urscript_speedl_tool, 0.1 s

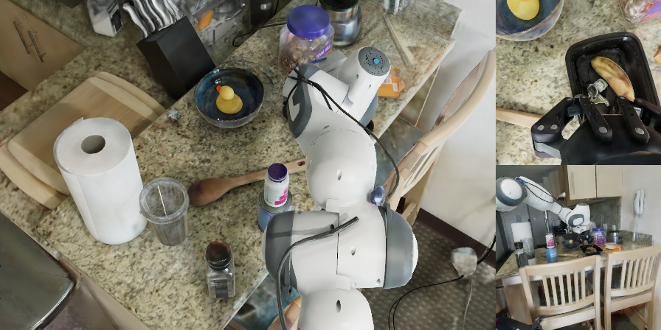R 176 1060 883, -20 92 34, 86 0 51, 37. Camera 1124, 0 82 57, 100 0 0

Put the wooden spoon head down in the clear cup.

speedl(in_tool([-0.019, -0.061, -0.034, 0.39, 0.18, -0.52]), a=5)
rq_move(149)
